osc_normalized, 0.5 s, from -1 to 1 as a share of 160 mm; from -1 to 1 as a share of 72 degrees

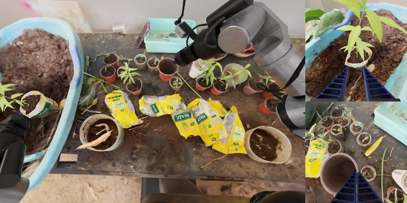R 535 41 250, 31 48 -82, 68 -71 -16, 3. L 274 615 282, 64 58 -50, 67 -74 0, 35. Camera 181 127 732, 33 1 -94, 2 -100 0

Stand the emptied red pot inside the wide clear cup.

[0.049, -0.481, 0.548, 0.002, 0.002, -0.168, 1.00, -0.049, -0.033, 0.029, -0.015, 0.014, 0.000, 0.30]
